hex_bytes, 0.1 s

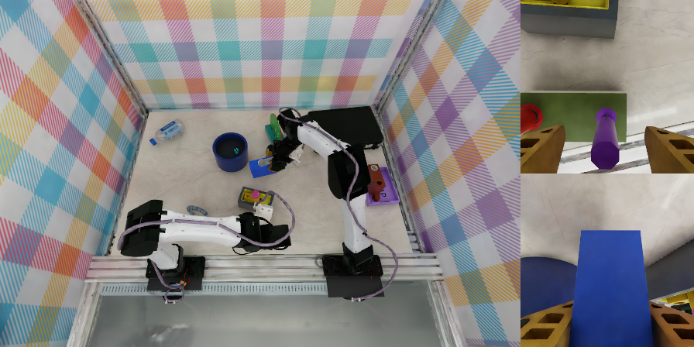R 26 870 549, -54 84 -10, 18 0 -98, 40. L -11 861 264, 9 91 40, 97 0 -23, 59. Camera 967, -1 87 50, 100 1 0

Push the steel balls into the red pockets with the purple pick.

800800800800800800FFF800800800800800800669
